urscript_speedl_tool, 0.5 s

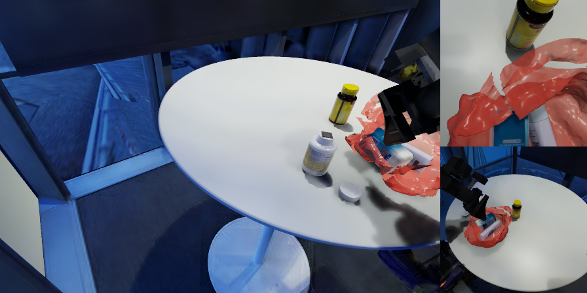R 383 286 391, -2 78 63, 93 -22 30, 57. Camera 371, 2 64 77, 100 -4 0

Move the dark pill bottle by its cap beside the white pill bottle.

speedl(in_tool([0.135, 0.029, 0.030, 0.07, 0.07, 0.19]), a=5)
rq_move(40)
